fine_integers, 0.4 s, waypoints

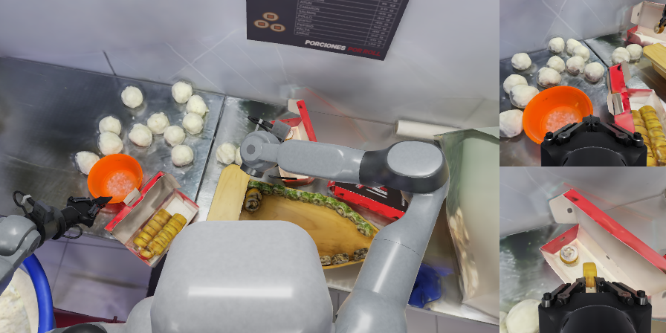R 584 -151 104, 47 -27 -84, -49 -87 1, 15. L 409 345 146, 61 -46 -64, -60 -80 0, 0. Camera -22 -46 1253, 43 1 -90, 0 -100 -1
58420,-15112,10408,27839,-7179,8234,1476,40866,34505,14583,24923,-8316,11586,0

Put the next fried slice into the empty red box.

59156,-16172,8311,27810,-7132,8243,1346,40867,34504,14596,24929,-8316,11583,0
